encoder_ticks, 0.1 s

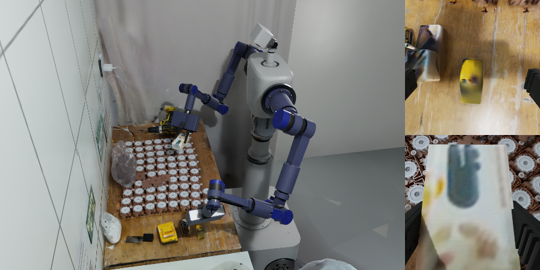R joints -68 98 62 -108 21 96 -20, 456 16 165, 31 52 -79, 86 -52 0, 50. L joints 64 61 -96 -92 -61 111 70, 402 539 95, 12 -52 -85, -98 -17 -4, 81. Camera 515 1619 1291, -9 -82 -56, -99 11 0
1270,3159,2748,818,2288,3141,1822,50,2780,2746,957,1004,1358,3310,2847,81

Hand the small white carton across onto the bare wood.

1248,3166,2728,775,2332,3163,1766,10,2783,2747,958,1006,1360,3308,2849,82
